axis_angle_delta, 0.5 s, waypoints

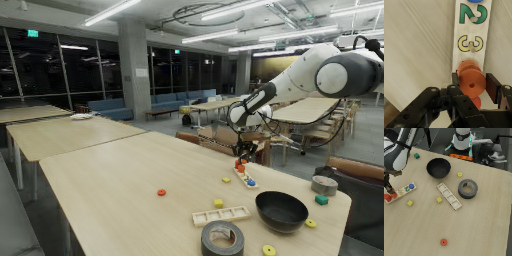R 640 -271 80, 0 -1 -100, 59 81 -1, 36. Camera 189 554 508, 69 -68 -26, -71 -71 -1

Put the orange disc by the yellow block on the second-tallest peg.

position: 0.4 0.2 -0.8; rotation: 0.31 0.17 -0.94 1.6; gripper: 2.0
